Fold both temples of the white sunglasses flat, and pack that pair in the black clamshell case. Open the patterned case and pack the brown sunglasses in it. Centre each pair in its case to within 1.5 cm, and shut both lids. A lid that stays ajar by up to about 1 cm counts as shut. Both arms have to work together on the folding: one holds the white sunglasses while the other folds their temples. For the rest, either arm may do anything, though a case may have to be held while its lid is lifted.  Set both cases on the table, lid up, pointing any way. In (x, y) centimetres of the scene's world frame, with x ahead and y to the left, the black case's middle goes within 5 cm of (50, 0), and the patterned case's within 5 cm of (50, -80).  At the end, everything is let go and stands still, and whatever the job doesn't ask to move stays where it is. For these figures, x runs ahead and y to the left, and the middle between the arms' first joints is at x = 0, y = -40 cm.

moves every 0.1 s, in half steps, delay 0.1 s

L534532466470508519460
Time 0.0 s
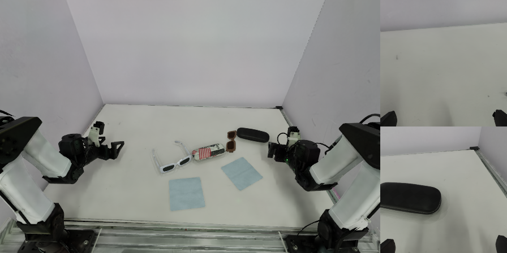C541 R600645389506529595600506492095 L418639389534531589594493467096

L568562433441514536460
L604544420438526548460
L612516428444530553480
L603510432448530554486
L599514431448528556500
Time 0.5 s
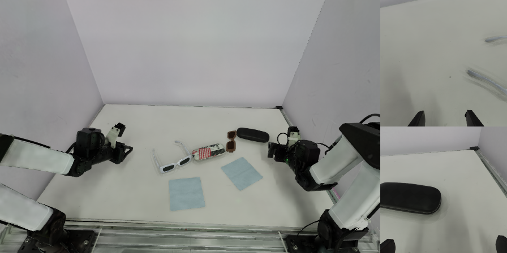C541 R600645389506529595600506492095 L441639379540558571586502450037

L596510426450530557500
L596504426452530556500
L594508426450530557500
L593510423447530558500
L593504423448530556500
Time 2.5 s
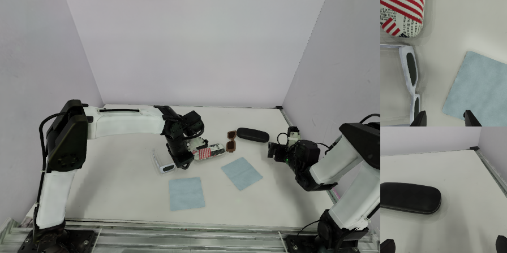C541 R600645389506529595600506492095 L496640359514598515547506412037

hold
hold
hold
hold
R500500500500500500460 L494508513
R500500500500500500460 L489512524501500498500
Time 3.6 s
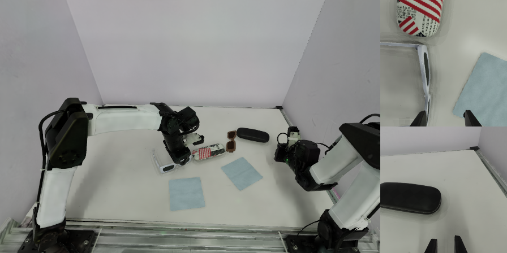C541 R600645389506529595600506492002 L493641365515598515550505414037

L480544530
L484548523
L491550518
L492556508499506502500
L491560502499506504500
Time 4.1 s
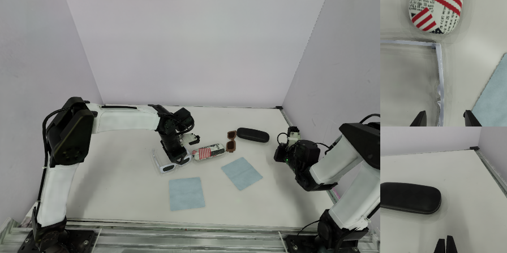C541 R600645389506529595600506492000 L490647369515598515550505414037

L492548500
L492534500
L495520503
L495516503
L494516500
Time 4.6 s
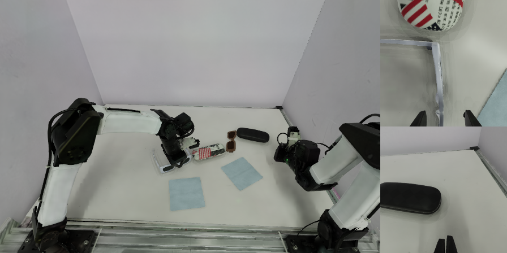C541 R600645389506529595600506492000 L490650369515598514550505414037

L492516500
L492514500
L494510500
L497504503
hold
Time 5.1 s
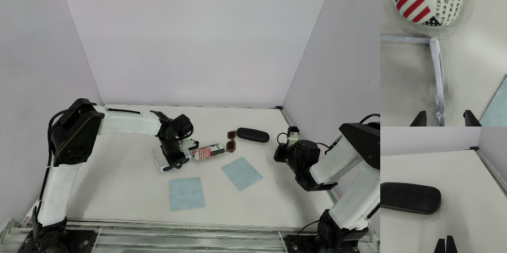C541 R600645389506529595600506492000 L489652369514598514548505413037

hold
hold
hold
L499502498500498500492
L500502500500498500492
L500500500500498500484
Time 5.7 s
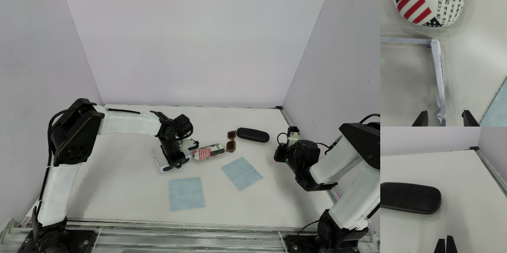C541 R600645389506529595600506492000 L489653369514598514548505413029

L502498501500500500484
L502498501500500500485
L502498501500498500489
L502498501500498500491
L502498501500500500494
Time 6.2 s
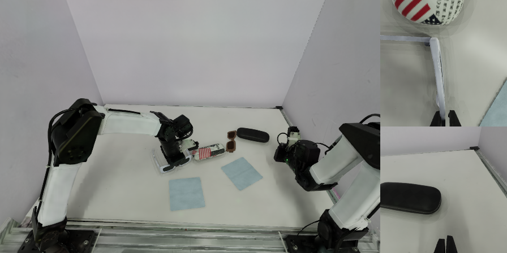C541 R600645389506529595600506492000 L489653369514598514548505412003

hold
L502496501
L502496501
hold
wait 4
R448494492493460502500 L498476499
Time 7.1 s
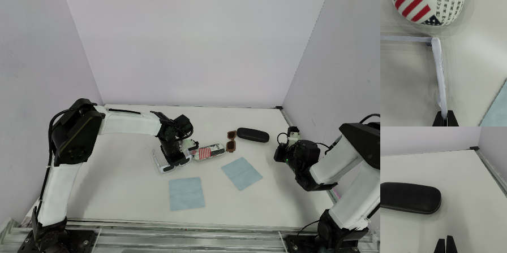C541 R600645389506529595600506492000 L489653369514598514548505412003

R395486482488418505500 L498456499
R371462480491396504500 L514436508512516493498
R366434483499388504500 L529422516524530486498
R369422488503388503500 L544412514546558475498
R374420485505390503500 L562396515564582463498
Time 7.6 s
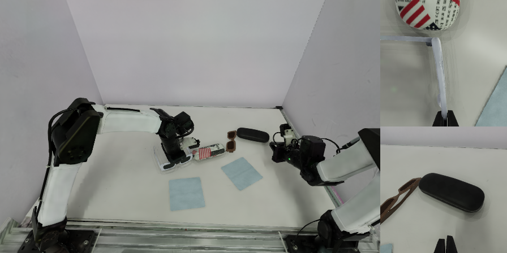C541 R584639387461532586592510538000 L490648370516597516540508409003

R378426476503392505500 L566392507575600458498
R382428469500392506500 L574394501582610458498
R387426466498394506500 L576404493582614458498
R390432462494394507500 L573408489582618458498
R392436461494398507500 L571408484582620458498
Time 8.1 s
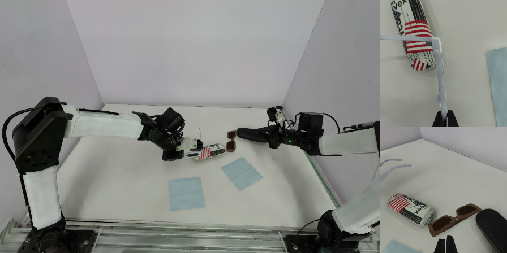C541 R566623389419529551556509583000 L495639367548583529488539408003

R391436459494398507500 L570402477582622456498
R393444467497412505500 L560402479581620453498
R394450478501424504500 L552404475581618451498
R395466476498438506500 L548408476579614453498
R394474480497448505500 L544414476578610457498
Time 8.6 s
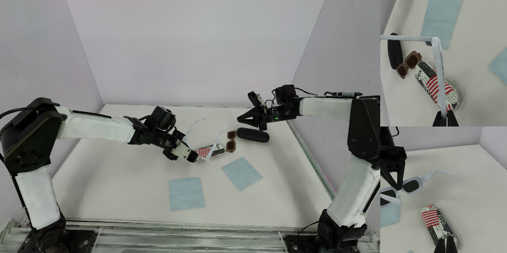C541 R545614393405530507509505599000 L502630365578561514451573452003

R396476480490454506500 L531436485558576468498
R397474481488456507500 L523456498539544479498
R396468495495458509500 L514470495523522485498
R393466507501460511500 L512476495513514489498
R428470499499472510500 L511476497509510488498
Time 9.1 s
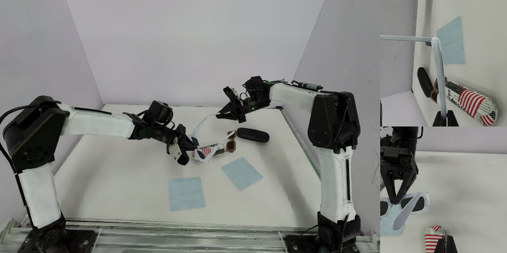C541 R524612398406531484484502599000 L504626365585553503448584482003

R463476484495482509500 L511476497507510488498
R496482468488490505500 L511478499507508489498
R503474474492492508500 L511478499507508489498
R503472480494494509500 L508480500506506491498
R502470484495494509500 L506484500504504493498
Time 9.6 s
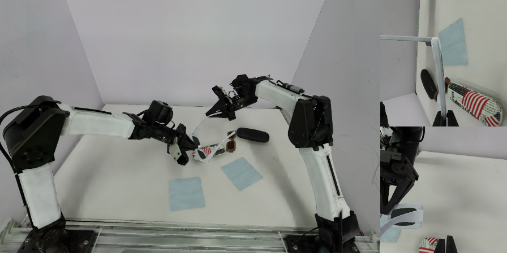C541 R519612397408531477477503597000 L505625365586551501450585485003

R501474488497496510500 L504490501503502495498
R500480492498496508500 L500494500
R501490496
R501494498
L496504499
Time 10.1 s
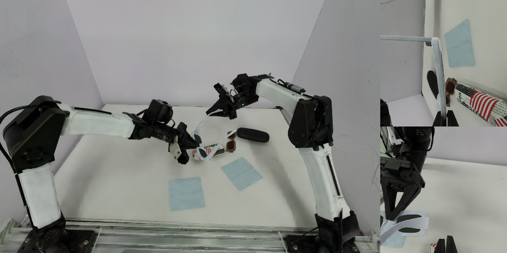C541 R519608395407526474474503597000 L506623365588548501452587488003

R501508502 L496504501
R501510504 L496504499
R501510504 L496504499
R501508502 L496504499
R499508502 L496504499
R499506502 L497504497
R499506502 L499504498
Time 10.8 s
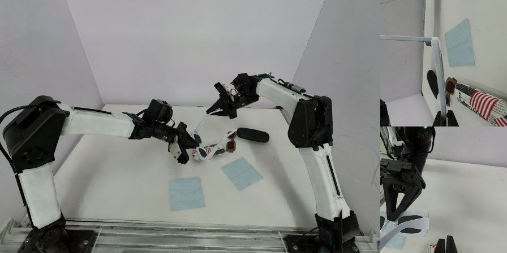C541 R519608395407526474474503597000 L506623366588548501453587487003

R499504502 L499504498
L499504498
L498502499
hold
hold
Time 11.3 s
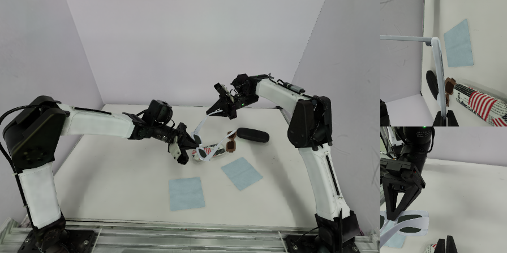C541 R519609395407526474474504597000 L505624365588548501452587487003

hold
R476492498506504500500
R451486497512506501500
R451486474510506501500
R455468451510504501500
R477454432512504501500
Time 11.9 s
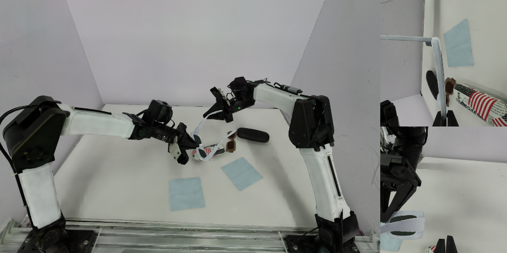C541 R514614393407527475476506597000 L505624365588548501452587487003

R496450431515504504500
R503466433515506504500
R501486434514504504500
R490508435510504503500
R482522437508502502500
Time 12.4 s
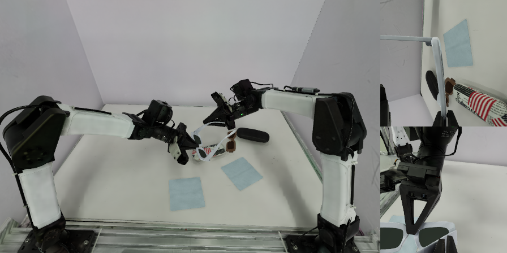C541 R515611379406526477477503597000 L505624365587549501452587487003

R482530442504502499500
R487530449502502499500 L502496501
R517506451501500498500
R545482446499500498500 L502496501
R572462440502502499500 L502496501
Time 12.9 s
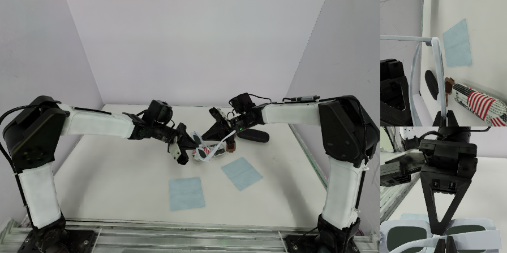C541 R515619369407527474475508597000 L505624365587549501451586487003

R591454431
R588460420508502502500 L502496501
R574470408507500504500 L502496501
R543480400507498504500 L502496501
R519480404507498504500 L502496501
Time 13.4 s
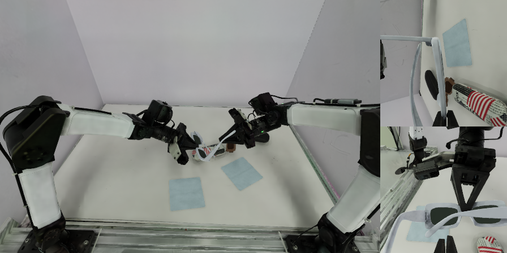C541 R530612357407529479480504598000 L505624365587549501451586487003

R487476426505498505500
R461474446 L502496501
R451480474499500502500
R453490496497502497500
R467498524
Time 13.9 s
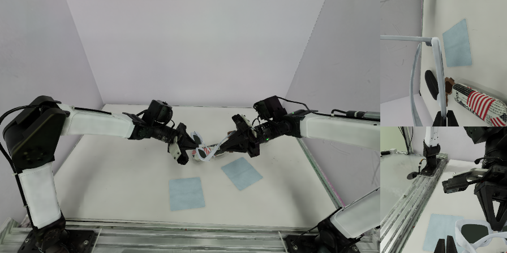C541 R525607346407526476475502597000 L505624365587549501451586487003

R471500548499504498500
R471502569
R472506573
R470516566506502500500
R469522560508502502500
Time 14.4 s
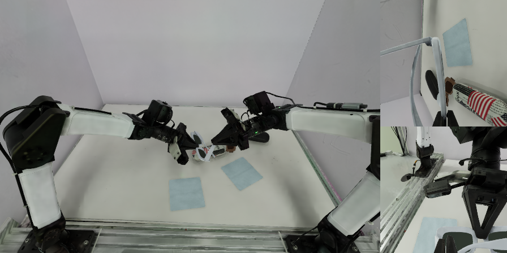C541 R519609357407527476476505597000 L505624365587549501452587487003

R470530550508502502500
R470532544510502503500
R472528534510502503500
R474520526510502503500
R478516521508502502500
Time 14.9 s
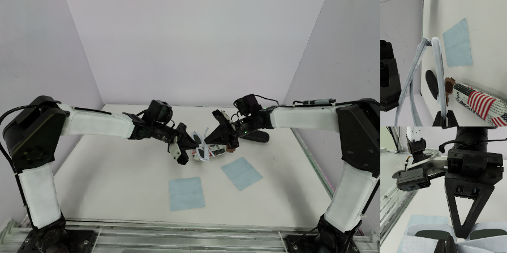C541 R515617363407527475476506597000 L505624365587549501452587487003

R479516515506502502500
R480510511506502500500
R484502506506502500500
R486496505506502500500
R488494505506502500500
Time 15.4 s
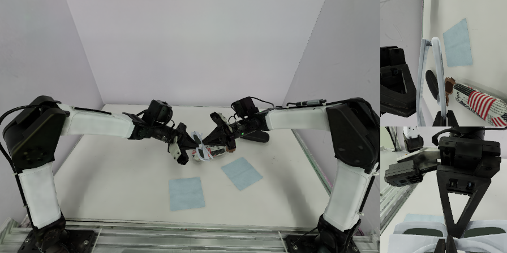C541 R514619365407527476476505597000 L505624365587549501452587487003

R488496505
R489496503
R491496504
R493496502
R497498503
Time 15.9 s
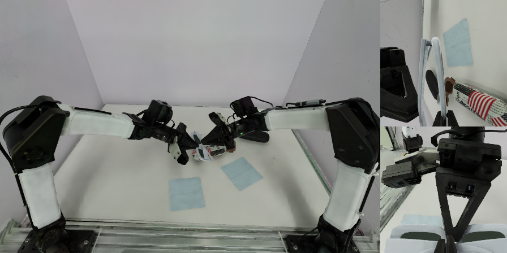C541 R512619365407528477477503597000 L505624365587549501452587487003

hold
hold
hold
hold
R526486505499500502540
R551476511499500502540
